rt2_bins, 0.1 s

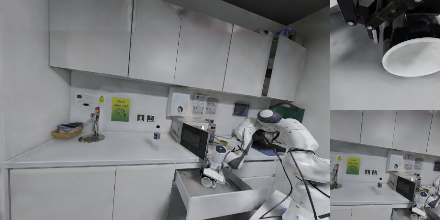R 481 130 -164, 30 -11 -95, -77 -62 -17, 88. Camera -28 909 466, 86 -50 -10, -49 -86 11

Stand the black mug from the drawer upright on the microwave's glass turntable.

0 129 129 127 128 128 128 12
